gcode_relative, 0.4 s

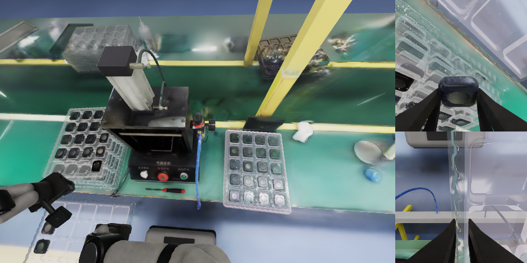R 254 91 69, -1 -1 -100, 1 100 -1, 12. L 381 310 122, 20 16 -97, -68 74 -2, 38. Camera 350 -176 671, 43 7 -90, 6 -100 -5

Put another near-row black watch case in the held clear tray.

T1 G91 G1 X0.0 Y0.0 Z0.0 A0.0 B0.0 C0.0 S0.0
T2 G91 G1 X-70.9 Y-5.1 Z-0.1 A0.4 B0.1 C28.9 S24.7
